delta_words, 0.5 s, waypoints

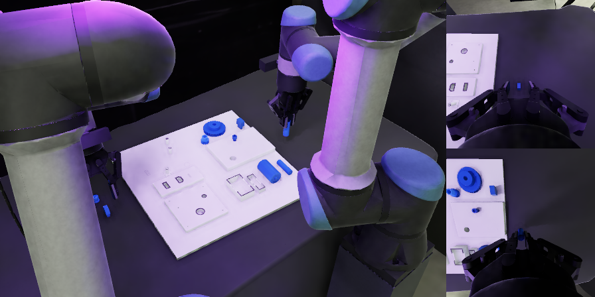R 168 757 998, 0 100 0, 85 0 53, 14. L -272 778 741, 25 88 -40, -85 0 -53, 43. Camera 835, 0 65 76, 100 0 0

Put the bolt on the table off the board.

R right 19 down 4 away 5 tipaway 0 close 14 L right 0 open 1
